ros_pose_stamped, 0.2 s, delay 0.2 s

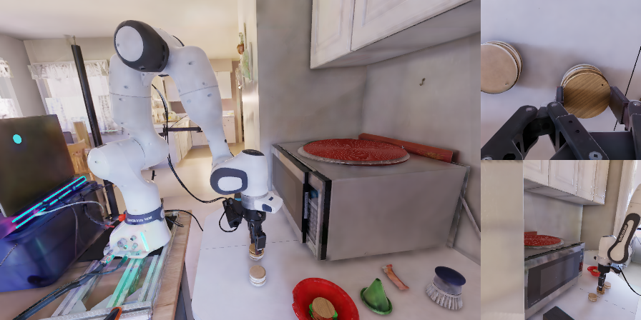R 389 -76 39, 0 1 -100, -18 98 1, 50. Camera 320 -645 523, 5 96 -28, 100 -6 -5
pose: {position: {x: 0.3886, y: -0.0758, z: 0.0390}, orientation: {x: -0.089, y: 0.996, z: 0.003, w: 0.001}}
gripper: {position: 0.0500}

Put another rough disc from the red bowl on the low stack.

pose: {position: {x: 0.3874, y: -0.0755, z: 0.0401}, orientation: {x: -0.090, y: 0.996, z: 0.002, w: 0.000}}
gripper: {position: 0.0649}
